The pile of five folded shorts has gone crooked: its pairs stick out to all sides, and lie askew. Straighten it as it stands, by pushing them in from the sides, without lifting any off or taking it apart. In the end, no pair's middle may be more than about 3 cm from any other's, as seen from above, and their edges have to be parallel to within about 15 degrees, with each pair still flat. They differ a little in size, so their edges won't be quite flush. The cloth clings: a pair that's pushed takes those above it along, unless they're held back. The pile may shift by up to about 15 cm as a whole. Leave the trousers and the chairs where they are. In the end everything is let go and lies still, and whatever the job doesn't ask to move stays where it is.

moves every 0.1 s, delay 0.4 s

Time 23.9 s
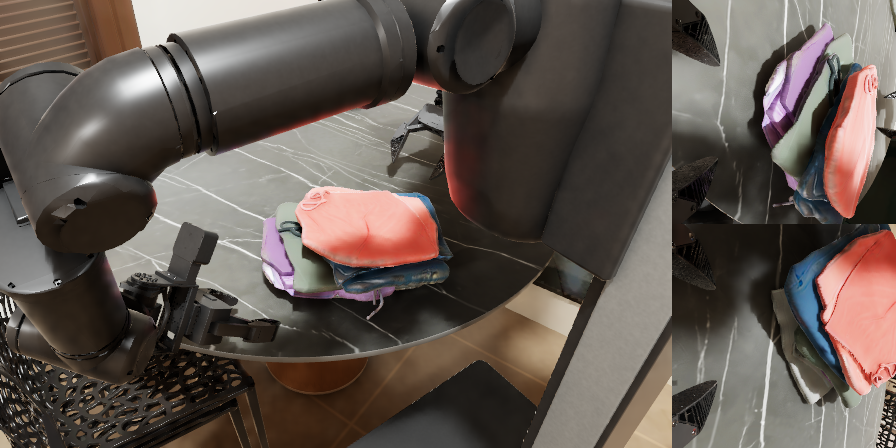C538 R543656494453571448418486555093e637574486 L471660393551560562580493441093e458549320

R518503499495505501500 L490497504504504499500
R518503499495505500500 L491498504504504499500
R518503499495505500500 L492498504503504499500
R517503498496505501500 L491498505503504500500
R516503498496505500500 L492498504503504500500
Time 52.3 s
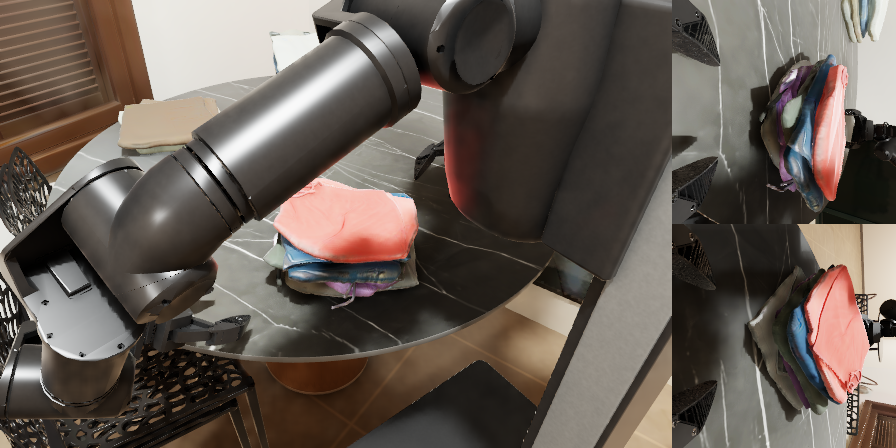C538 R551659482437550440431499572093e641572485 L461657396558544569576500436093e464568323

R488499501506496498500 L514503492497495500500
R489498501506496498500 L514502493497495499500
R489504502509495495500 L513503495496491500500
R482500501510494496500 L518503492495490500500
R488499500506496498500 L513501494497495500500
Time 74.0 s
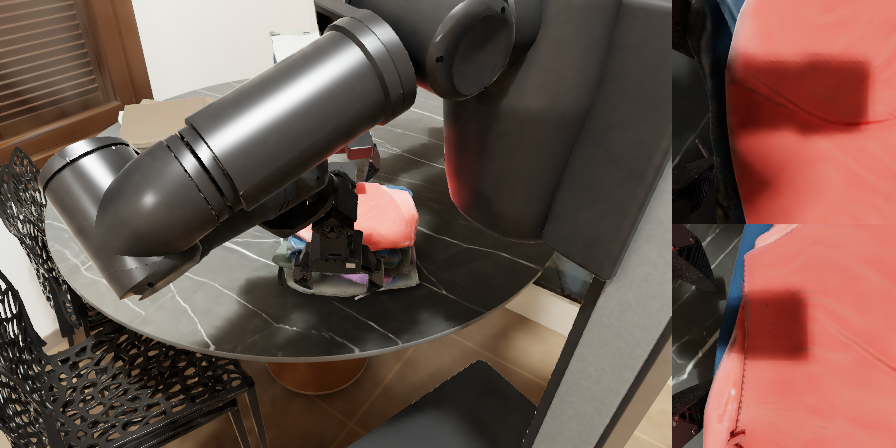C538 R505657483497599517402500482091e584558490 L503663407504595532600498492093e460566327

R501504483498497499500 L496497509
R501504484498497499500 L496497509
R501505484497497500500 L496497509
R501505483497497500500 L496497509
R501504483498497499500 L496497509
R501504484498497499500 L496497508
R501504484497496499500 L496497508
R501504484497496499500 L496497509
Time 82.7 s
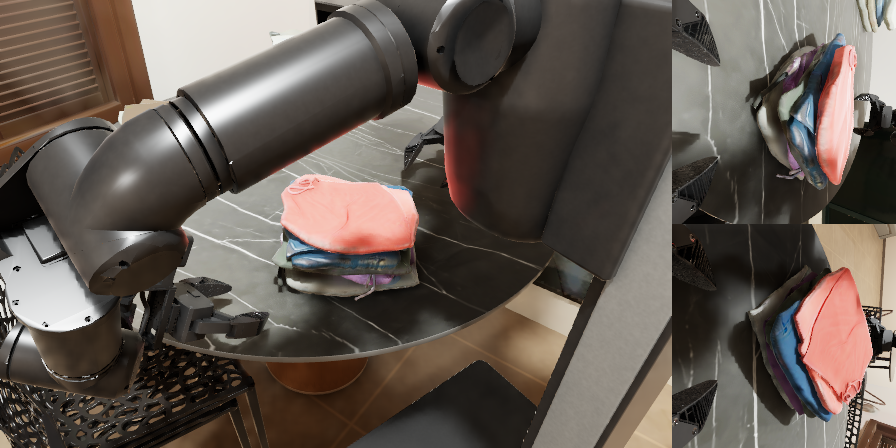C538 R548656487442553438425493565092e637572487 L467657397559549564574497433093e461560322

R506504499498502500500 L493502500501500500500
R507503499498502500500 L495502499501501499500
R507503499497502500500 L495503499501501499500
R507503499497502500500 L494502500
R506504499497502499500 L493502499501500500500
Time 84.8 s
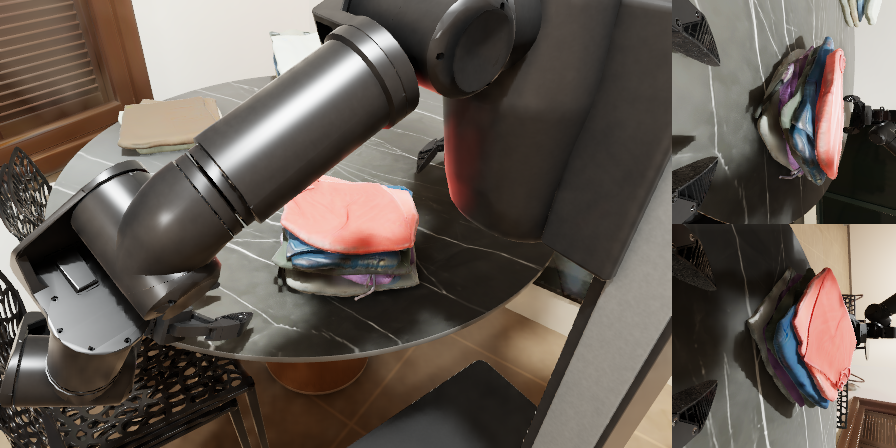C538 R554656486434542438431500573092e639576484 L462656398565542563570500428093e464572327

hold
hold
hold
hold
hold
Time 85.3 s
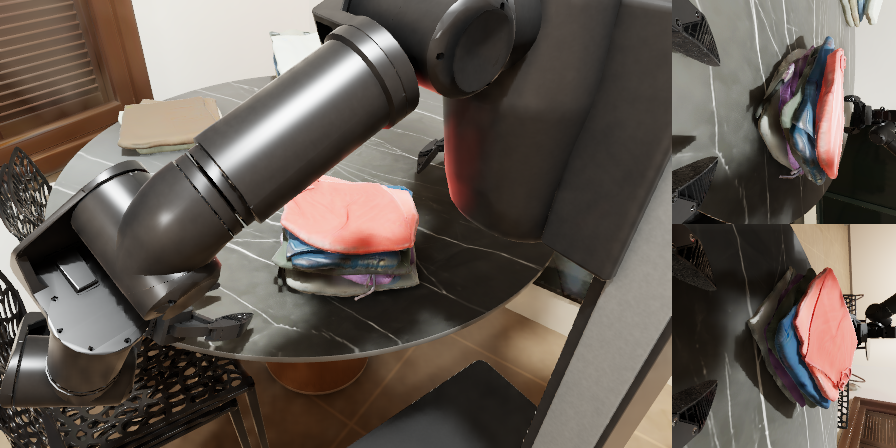C538 R554656486434543438431500573092e639576484 L462657398565542563570500428093e464572327

hold
hold
hold
hold
hold
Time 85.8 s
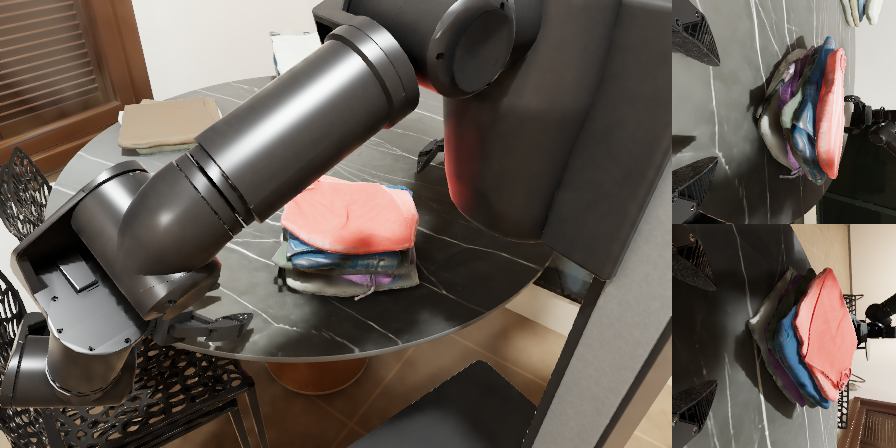C538 R554657486434543438431500573092e639576484 L462657397565542563570500428093e464572327

done
